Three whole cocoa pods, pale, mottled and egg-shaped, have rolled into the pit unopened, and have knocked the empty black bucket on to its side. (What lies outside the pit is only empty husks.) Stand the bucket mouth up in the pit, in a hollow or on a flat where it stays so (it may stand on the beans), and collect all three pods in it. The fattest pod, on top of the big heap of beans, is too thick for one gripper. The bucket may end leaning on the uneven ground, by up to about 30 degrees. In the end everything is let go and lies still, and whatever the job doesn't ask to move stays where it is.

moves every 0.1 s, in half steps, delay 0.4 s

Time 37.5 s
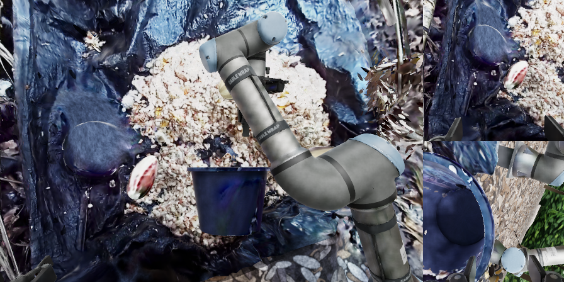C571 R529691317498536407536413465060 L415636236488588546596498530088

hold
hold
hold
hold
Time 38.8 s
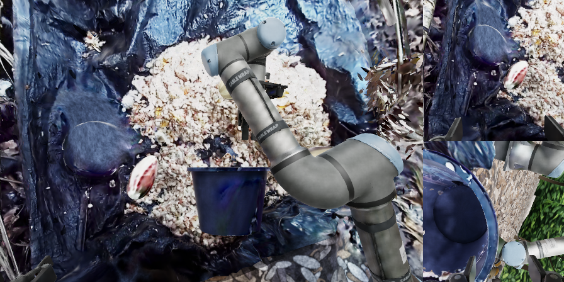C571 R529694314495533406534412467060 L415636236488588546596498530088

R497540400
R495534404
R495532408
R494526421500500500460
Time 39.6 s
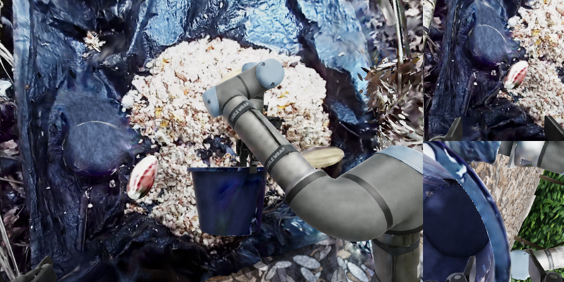C571 R528705291495533406534412468060 L415636236488588546596498530088

R500500491500500500463
R500498496500500500477
R499498497500500500480
R499498497500500500481
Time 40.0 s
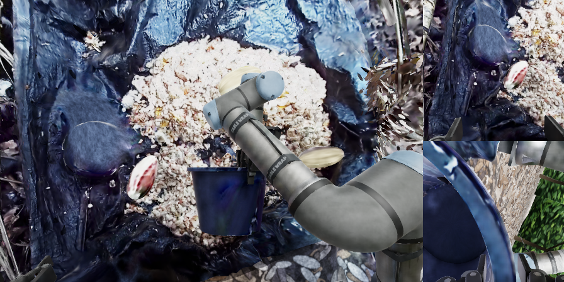C571 R528707286495533406534412468024 L415636236488588546596498530088

R499498497500500500481
R498498499500500500481
hold
hold
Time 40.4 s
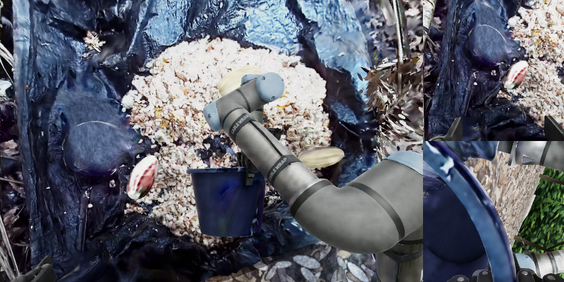C571 R528707285495532406534412468019 L415636236488588546596498530088

hold
R499484502511500500490 L502514514498504499500
R499470502519500502490 L507528527497506501500
R492456503536500503490 L514562561493514501500
R488446503548500506490 L520590588488520501500
R478450505558500507490 L527620615486526502500
R468456508567500508490 L534642634484532502500
R463462510571500508490 L536658644482534501500
R457466512575502508490 L538666649482536501500
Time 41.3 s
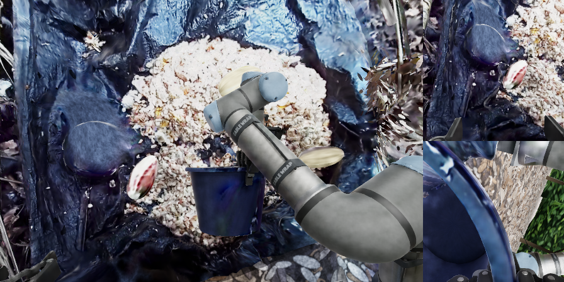C571 R527703285495541409535415459019 L416640240489589545597498526088

R455472513577502509490 L539674647482534501500
R454476514577502509490 L540680645481534503500
R453484516576502510490 L538686640483534503500
R451490515576502510490 L538690635483532503500
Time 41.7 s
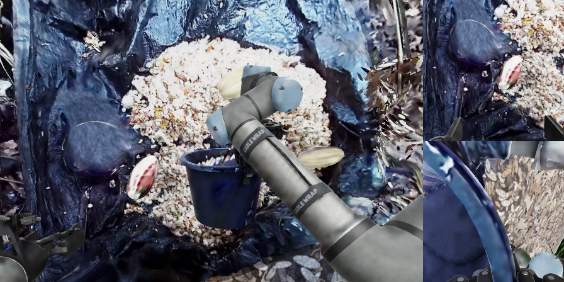C571 R523697286493565424537431438019 L419657256495591540599500513088

R451500515576502510490 L536694630484532502500
R451508515578502511490 L534698625484530502500
R451518515578502511490 L531698621484528502500
R451526517578502511490 L531700617486528502500
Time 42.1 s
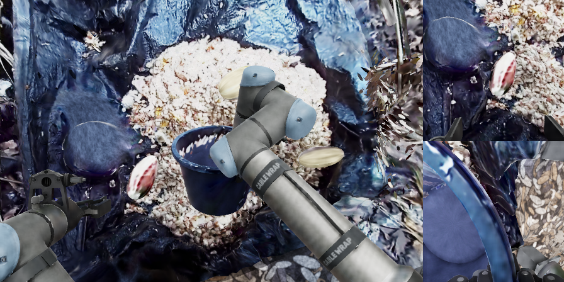C571 R518695288490585449539456419019 L424679274499594534600501499088

R451536517576502510490 L530700614486528502500
R451540517577502509490 L529702612487528501500
R451544515575502510490 L526690604488526501500
R453544516573502509490 L524680598488524501500
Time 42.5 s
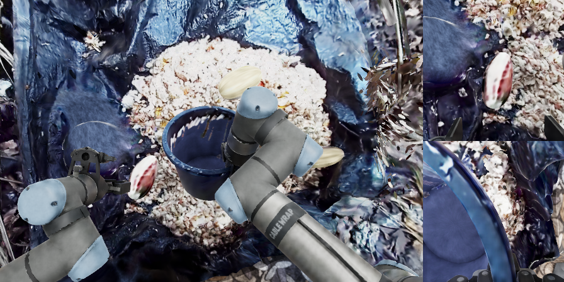C571 R512696289486597478540485409019 L427702289502596527599501486088

R461552513562502508490 L521654584490520502500
R468560512551502508490 L518634572491516500500
R479558508535502505490 L515602555493512501500
R487554505523500504490 L510578542496510500500
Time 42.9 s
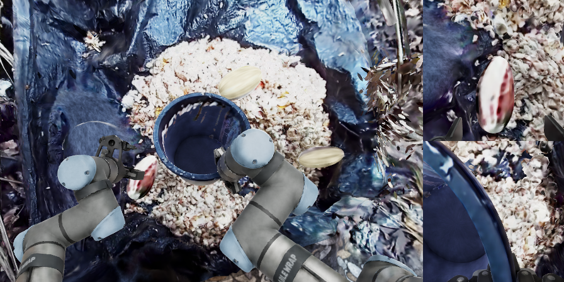C571 R506702291483598510539516409019 L431726302505598521597501475088

R493540501513500501490 L507550527497506501500
R496526500506500501490 L505530518
R499514502 L502516510
R497506501 L502508505
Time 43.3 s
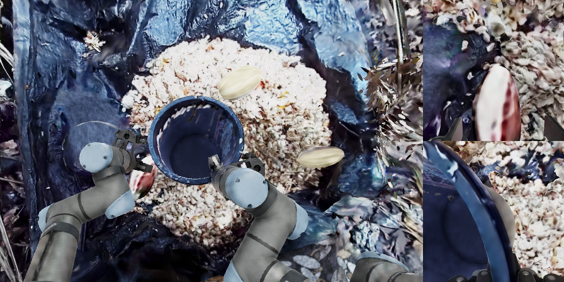C571 R502708292481594529538534414021 L432741310505598517595500469088

R497504501 L501506503
hold
hold
hold
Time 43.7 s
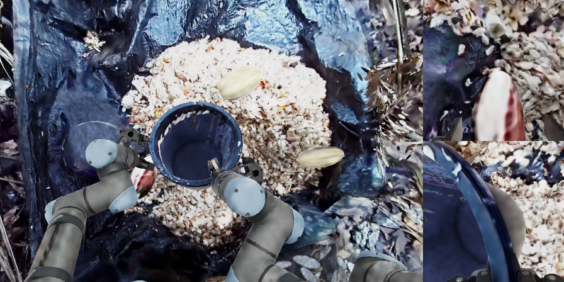C571 R502711292481593531538536415021 L433744312505598517595500468088

hold
hold
hold
R501512507504500500490 L504518500501502498500
